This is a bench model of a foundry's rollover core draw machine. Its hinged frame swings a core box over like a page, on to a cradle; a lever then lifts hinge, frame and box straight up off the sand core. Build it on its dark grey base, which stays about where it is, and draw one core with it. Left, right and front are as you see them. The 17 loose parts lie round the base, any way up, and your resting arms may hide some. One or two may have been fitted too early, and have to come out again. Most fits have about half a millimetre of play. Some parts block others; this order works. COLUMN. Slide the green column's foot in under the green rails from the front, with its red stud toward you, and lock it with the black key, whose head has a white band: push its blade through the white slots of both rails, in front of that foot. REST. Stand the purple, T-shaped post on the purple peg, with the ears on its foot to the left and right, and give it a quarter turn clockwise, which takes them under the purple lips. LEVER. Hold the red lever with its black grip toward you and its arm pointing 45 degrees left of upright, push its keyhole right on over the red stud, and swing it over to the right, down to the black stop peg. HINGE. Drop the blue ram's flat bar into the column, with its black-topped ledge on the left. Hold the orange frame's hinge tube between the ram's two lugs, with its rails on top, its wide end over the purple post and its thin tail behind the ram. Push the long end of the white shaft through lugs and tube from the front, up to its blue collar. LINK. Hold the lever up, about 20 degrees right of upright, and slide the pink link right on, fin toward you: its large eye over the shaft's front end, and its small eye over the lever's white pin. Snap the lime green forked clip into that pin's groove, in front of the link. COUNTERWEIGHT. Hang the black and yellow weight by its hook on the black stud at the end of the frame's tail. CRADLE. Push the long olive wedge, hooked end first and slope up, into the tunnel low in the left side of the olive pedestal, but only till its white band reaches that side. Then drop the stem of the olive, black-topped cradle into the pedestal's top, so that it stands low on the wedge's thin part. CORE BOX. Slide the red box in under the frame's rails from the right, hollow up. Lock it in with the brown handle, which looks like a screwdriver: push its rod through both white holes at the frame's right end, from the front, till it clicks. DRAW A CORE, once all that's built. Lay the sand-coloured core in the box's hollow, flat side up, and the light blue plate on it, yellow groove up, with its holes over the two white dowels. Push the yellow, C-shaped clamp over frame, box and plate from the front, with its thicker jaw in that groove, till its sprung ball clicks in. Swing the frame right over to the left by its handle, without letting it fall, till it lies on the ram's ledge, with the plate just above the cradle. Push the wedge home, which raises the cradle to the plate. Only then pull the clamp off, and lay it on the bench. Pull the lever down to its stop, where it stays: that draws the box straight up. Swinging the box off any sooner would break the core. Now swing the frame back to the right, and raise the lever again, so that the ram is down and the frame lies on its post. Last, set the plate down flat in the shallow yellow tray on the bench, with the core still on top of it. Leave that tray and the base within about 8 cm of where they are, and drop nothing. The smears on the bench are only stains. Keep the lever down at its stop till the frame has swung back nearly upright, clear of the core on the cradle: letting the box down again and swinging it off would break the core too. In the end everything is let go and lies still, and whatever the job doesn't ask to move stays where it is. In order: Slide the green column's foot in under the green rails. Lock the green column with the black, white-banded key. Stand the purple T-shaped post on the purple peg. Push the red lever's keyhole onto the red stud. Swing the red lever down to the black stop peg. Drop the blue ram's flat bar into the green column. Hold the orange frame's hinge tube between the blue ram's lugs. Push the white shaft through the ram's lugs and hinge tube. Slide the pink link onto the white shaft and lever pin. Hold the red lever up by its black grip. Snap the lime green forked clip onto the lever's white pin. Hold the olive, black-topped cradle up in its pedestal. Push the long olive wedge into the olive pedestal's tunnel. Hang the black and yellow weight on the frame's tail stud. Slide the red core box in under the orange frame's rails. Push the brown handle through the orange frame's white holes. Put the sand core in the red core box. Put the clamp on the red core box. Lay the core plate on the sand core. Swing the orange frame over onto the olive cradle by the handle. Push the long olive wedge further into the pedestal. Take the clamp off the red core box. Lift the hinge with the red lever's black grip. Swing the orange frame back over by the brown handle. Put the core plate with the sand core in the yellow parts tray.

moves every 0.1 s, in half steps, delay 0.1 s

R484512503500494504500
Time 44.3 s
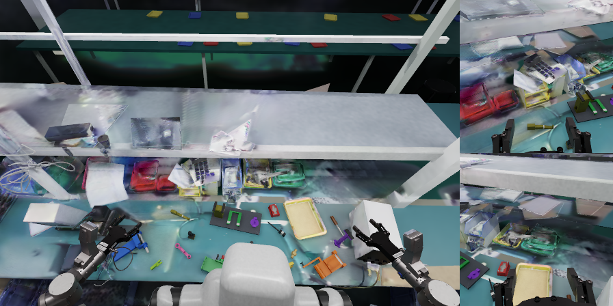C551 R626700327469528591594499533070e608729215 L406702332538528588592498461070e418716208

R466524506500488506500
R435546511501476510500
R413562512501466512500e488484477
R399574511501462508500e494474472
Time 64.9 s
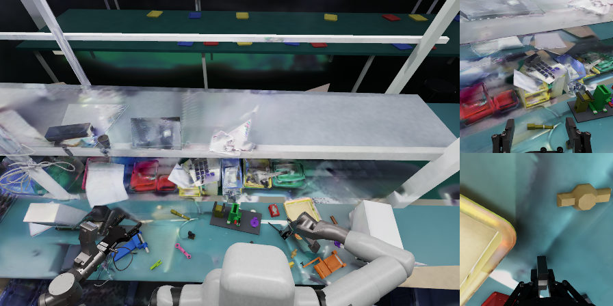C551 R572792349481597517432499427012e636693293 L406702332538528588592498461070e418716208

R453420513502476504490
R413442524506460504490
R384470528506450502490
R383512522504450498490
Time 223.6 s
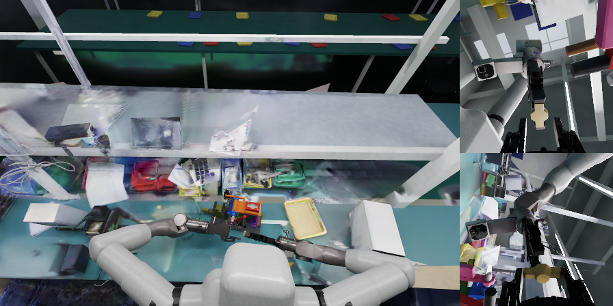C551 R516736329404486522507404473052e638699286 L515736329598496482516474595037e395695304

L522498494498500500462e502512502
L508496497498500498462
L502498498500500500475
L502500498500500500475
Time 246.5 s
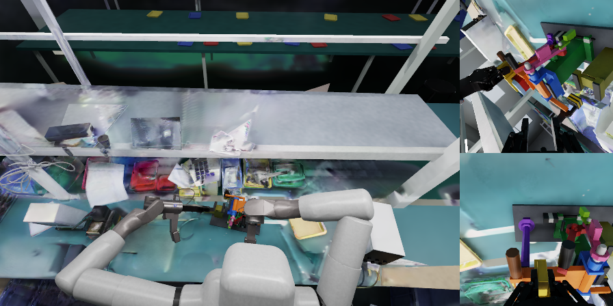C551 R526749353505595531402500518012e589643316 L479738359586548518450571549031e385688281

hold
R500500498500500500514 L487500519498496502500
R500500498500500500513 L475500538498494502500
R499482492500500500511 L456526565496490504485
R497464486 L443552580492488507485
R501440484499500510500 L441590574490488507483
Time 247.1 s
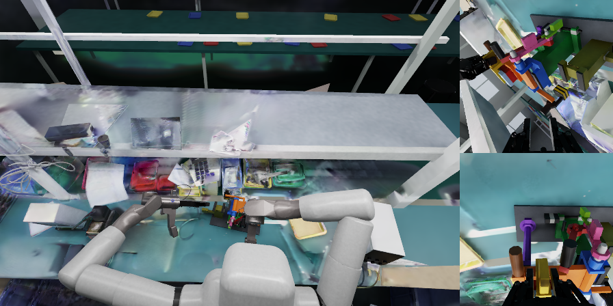C551 R527746352506595531402500519023e593643313 L471743371583551522445571544018e387690286

R509426483495498520500 L448614562492490507490
R531442486493498539500 L455632545490490507486e526546550
R545466489490498553500 L462636537490492505491e529558548
R557510486486500555507 L470632528492494503500
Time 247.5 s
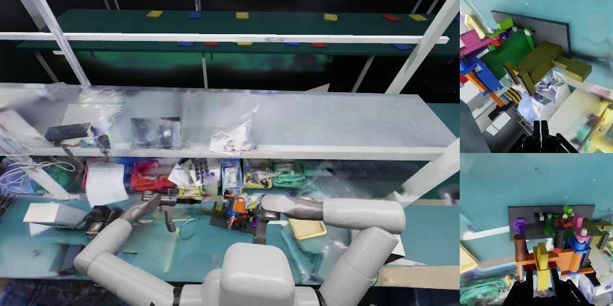C551 R531736349481595526404477516023e612648303 L461767381580555525440571537000e392696297

R553538486486500553507e639632424 L473630522492494505500
R539550485487500539505e594618445 L479600512494496504500
R525548488490502529500 L486574505
R509526491495500514500 L492536505
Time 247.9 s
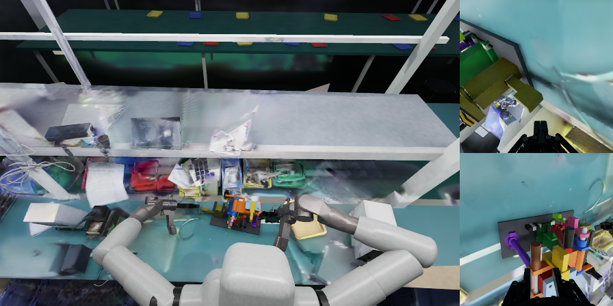C551 R539743347454587519414451517030e633665292 L457787385578557525437571533000e397704303

R506512496 L498514500
hold
hold
hold
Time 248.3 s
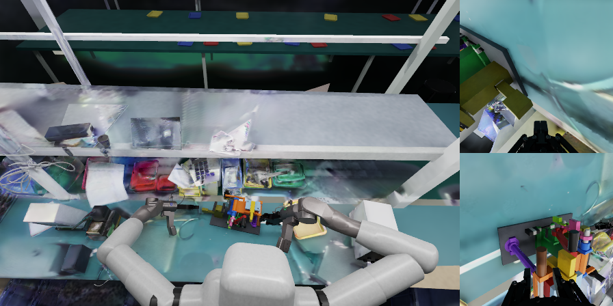C551 R540745347453586518415450517030e635668291 L457789385578558525437571533000e398705305

R492510503
R486522505
R482536505
R478542506e488520533
R480538503e490524531
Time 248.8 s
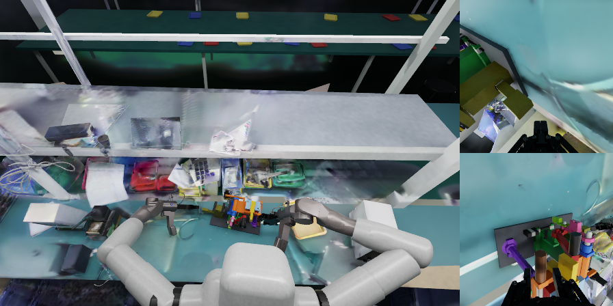C551 R536750348453586519415450517030e633669294 L457789385578558525437571533000e398705305

R480532501
R490518501500500500471
R496506500500500500471
R498500500500500500482
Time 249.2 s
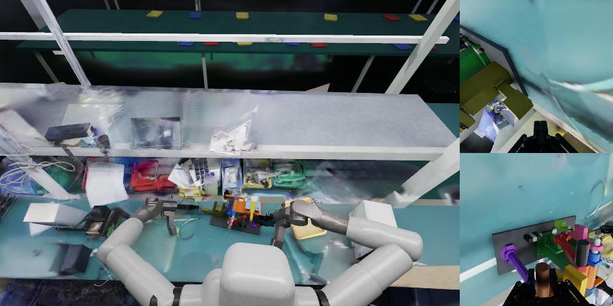C551 R534754348453586519415450518018e632672298 L457789385578558525437571533000e398705305

R500500500500500498483
R500500500500500498483
R500500500500500500483
hold
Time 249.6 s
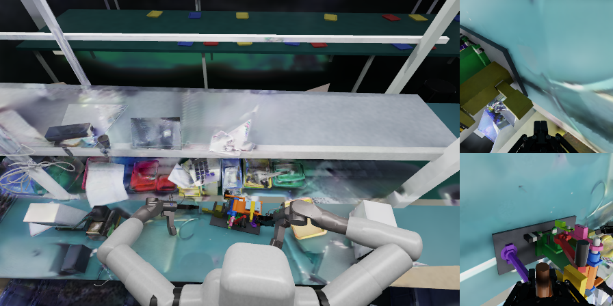C551 R534754348453586519415450517018e632672298 L457789385578558525437571533000e398705305

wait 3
R496480502503500510490
R492460505503500520490
R483438509506500522490
R473422512508502522490
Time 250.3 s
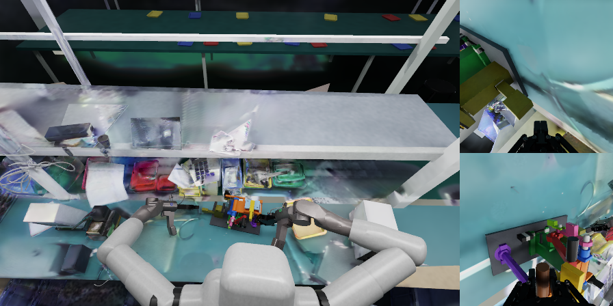C551 R533749349445581519420442517018e634672295 L457789385578558525437571533000e398705305

R461418513505500516490
R453422513505500508490
R443432516e475482538
R437440518e467482546
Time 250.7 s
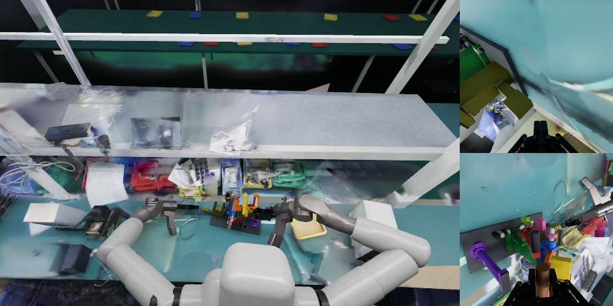C551 R524734351440577521425436517018e632669297 L457789385578558525437571533000e398705305

R429452519
R427462519
R425476517
R423486517
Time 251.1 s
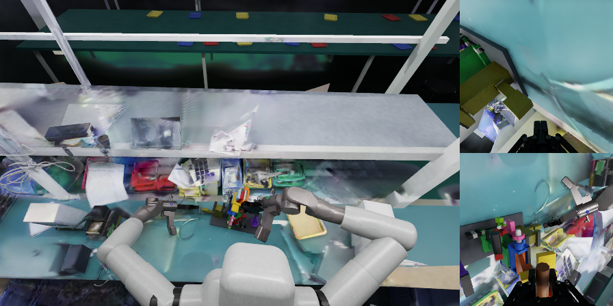C551 R509726354439576522425436516018e623665307 L457789385578558525437571533000e398705305

R421498520e438500560
R419508520e436510561
R421520518
R425530517
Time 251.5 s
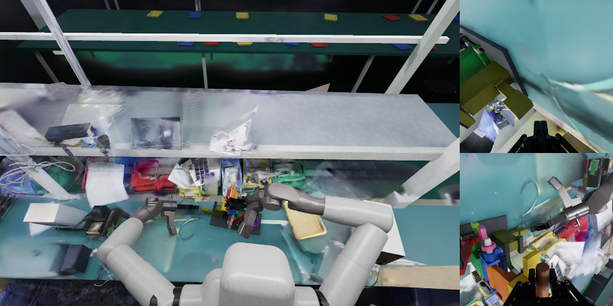C551 R493726357439576522425435516018e610665318 L457789385578558525437571533000e398705305

R431542515
R435550515
R445560512500500496490e441538538
R451566511498500494490e440542534
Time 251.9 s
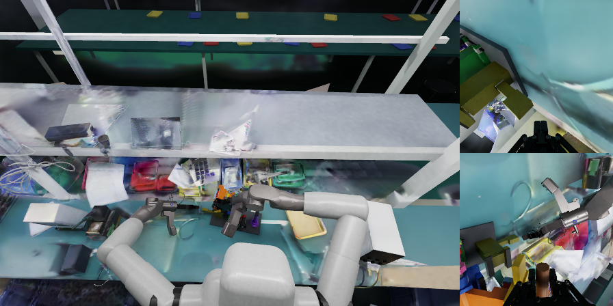C551 R480736359439576522425436515018e597668326 L457789385578558525437571533000e398705305

R461574509495502484490
R470580508494502474490
R482572505494500464490
R490562505493500458490
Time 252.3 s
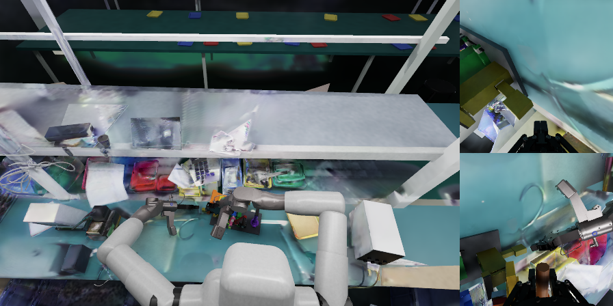C551 R474750360453586518415450518018e582672331 L457789385578558525437571533000e398705305

R494544504494500466490e426516509
R498530504496500478490e452522505
R498522504499500492490
R498518504
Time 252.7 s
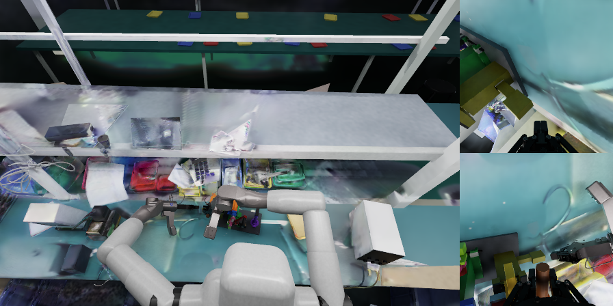C551 R473757361468594515408466519018e571674332 L457789385578558525437571533000e398705305

R500512502
R500506502
hold
hold
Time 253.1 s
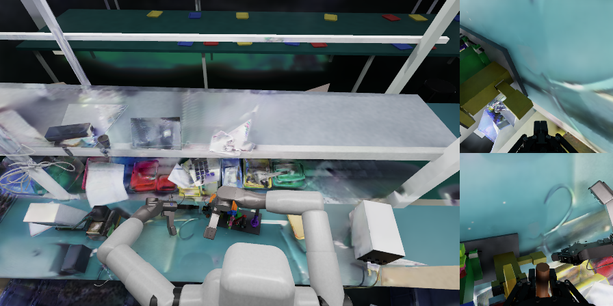C551 R473759361468594515408465519018e570675333 L457789385578558525437571533000e398705305

R502502502500500500516 L516500497
R502502502500500500516 L530500492
R508482497500500498513 L541498489
R514460493 L541498491
R511436483487498511500e544498499 L541498491
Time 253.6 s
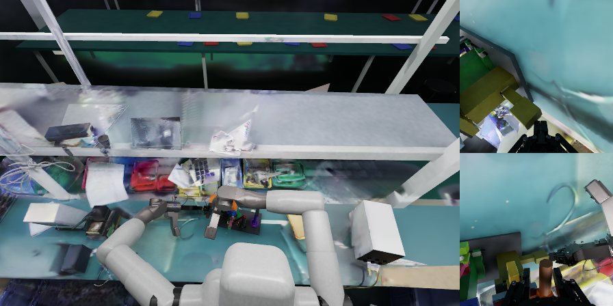C551 R475756361470594515408467519031e573675332 L464789384577558525437570532000e398705304

R512426477475498518500e556512500 L541498491
R510432475460498527500 L532498492
R504442472448498534500 L524498494
R510450477444502534500 L518498497
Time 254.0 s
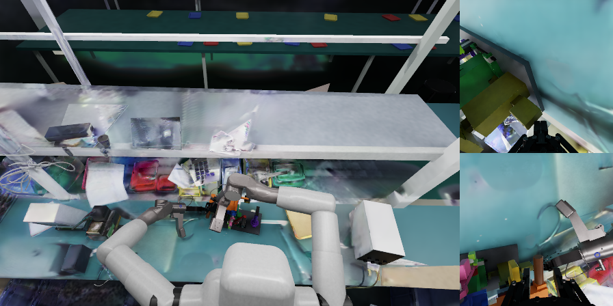C551 R477743354454588489413458527031e582678332 L470789382578558525437570533000e398706304

R512452475446502534500 L518498495
R514454475446502534500 L514498497
R518458477446504532500 L506498500
R521462479446506532500e533544490 L506498498
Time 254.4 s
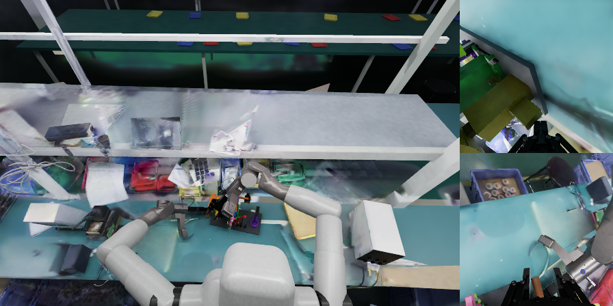C551 R480733348436564458424453545031e589688331 L471789382577558525437570532000e398706304

R520466477444508532500e533544488 L506498498
R526474476444510528500 L506498498
R528478476444510528500 L506498498
R528476476446510530500 L506498498
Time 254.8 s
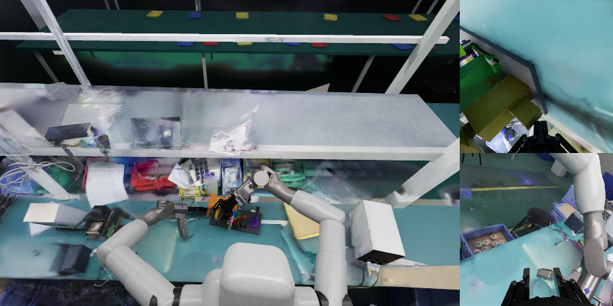C551 R484726343422528444437461567031e596699328 L471789382577558525437570532000e398706304

R530480476444512530500 L506498500
R532484476444514528500 L504498500
R534486476444514526500 L504500500
R535488478444514526500 L504500500
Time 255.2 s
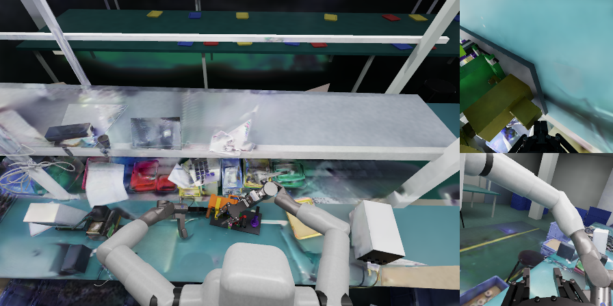C551 R490722338415489448451480585031e604711320 L471789382577558525437570532000e398706304

R535494480444516524500 L504498498
R535498482444518524500 L504498498
R539500481442518524500 L504498498
R539504483441518522500 L504498500
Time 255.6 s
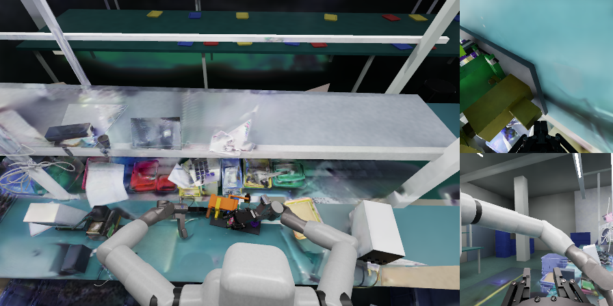C551 R497721335415457470463510592031e613721309 L471789382577558525437570532000e398706304

R537508485441520520500 L504498500
R537514487443520518500 L504498500
R539520487441520516500 L504498500
R537524491441522516500e530528420 L504498500
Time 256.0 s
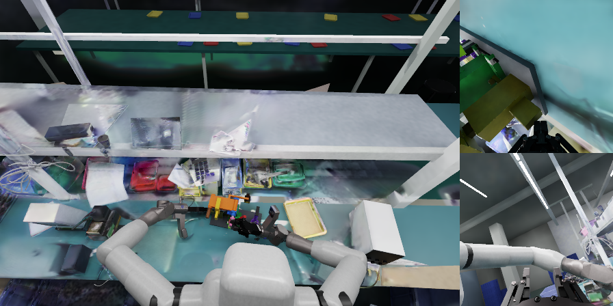C551 R505723334420441505473543586031e620728296 L471789382577558525437570532000e398706304

R535526492441522516500e527526420 L504498500
R536530497441522516500 L504498500
R536536499441522514500 L504498500
R532542504441522510500 L504498500
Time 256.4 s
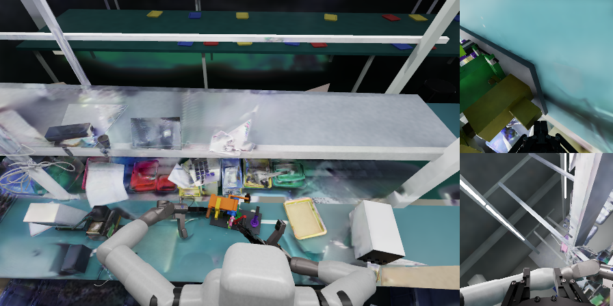C551 R512730334430442542479573565031e625731282 L471789382577558525437570532000e398706304

R530546504441522510500 L504498500
R529552508440524508500 L504498500
R525558510440522508500e503510450 L504498500
R519560515444522506500e497514456 L504498500
